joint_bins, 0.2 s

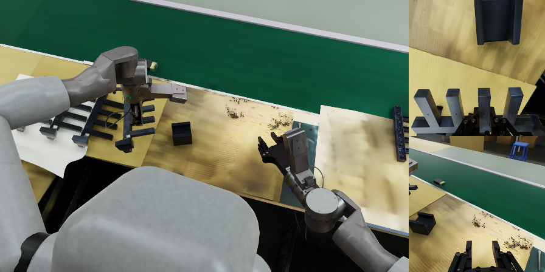R joints 27 63 -66 -114 54 2 -16, 454 -108 175, 75 55 -37, 59 -81 0, 31. L joints -81 44 104 -81 -18 53 -60, 462 280 89, -1 6 -100, -94 -33 -1, 14. Camera -1 -49 1025, 44 12 -89, 25 -97 0

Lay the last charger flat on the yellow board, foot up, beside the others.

128 128 128 128 128 128 128 115 120 117 147 134 133 120 124 0
